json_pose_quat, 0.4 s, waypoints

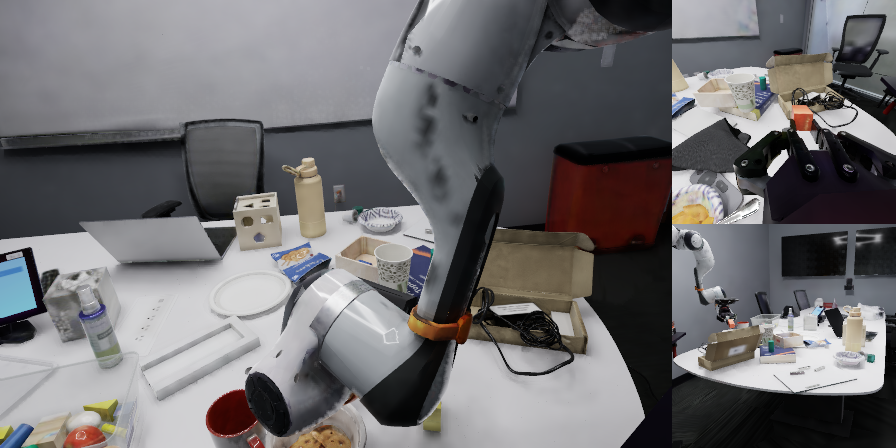R 427 197 160, 30 -89 -34, -95 -31 -2, 29. Camera 21 593 607, 77 -49 -41, -56 -82 -8
{"arm": {"position": [0.427, 0.197, 0.160], "rotation": [0.333, 0.659, -0.485, 0.469], "gripper": 0.029}}

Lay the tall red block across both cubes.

{"arm": {"position": [0.362, 0.225, 0.116], "rotation": [0.306, 0.649, -0.323, 0.617], "gripper": 0.000}}
